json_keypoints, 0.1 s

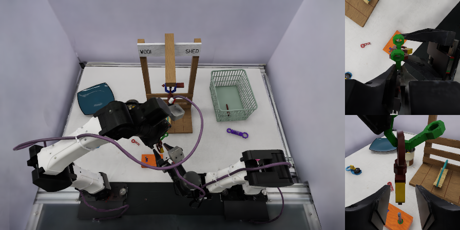R 131 53 196, 84 53 9, 53 -85 -3, 39. L 128 63 296, 32 -39 -86, -77 -63 0, 6. Camera -165 14 956, 51 -1 -86, 0 -100 1
{"right": {"points": [29.9, -10.0, 185.6, 115.4, 78.6, 196.8, 147.1, 28.3, 195.2]}, "left": {"points": [89.5, 109.7, 399.9, 118.3, 54.8, 296.4, 138.1, 71.0, 296.4]}}

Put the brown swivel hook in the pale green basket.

{"right": {"points": [33.3, -4.4, 192.5, 118.0, 84.7, 206.3, 150.3, 34.4, 202.5]}, "left": {"points": [89.6, 109.6, 399.9, 120.4, 56.8, 296.2, 135.9, 69.5, 296.3]}}
